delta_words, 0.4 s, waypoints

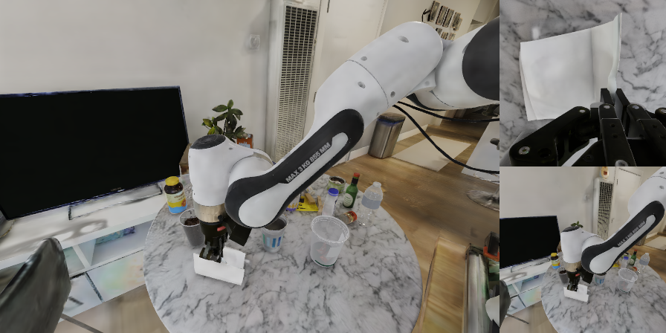R -86 477 374, -1 100 3, -31 3 -95, 9. Camera 606, 0 46 89, 100 0 0

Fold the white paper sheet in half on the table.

R right 27 down 3 away 59 tipnear 2 ccw 1 tipright 1 close 8
